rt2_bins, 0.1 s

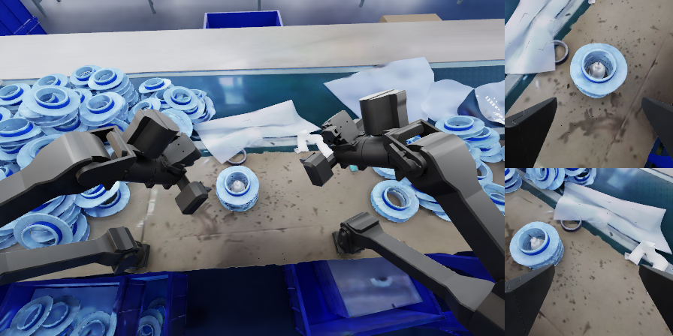R 187 -200 240, 55 43 -72, 61 -79 0, 85. L 146 95 216, 29 -46 -84, -85 -53 0, 85. Camera -98 -23 668, 50 -3 -87, -6 -100 0

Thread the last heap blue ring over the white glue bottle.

1 128 128 128 128 128 128 3 128 128 128 128 128 128 0
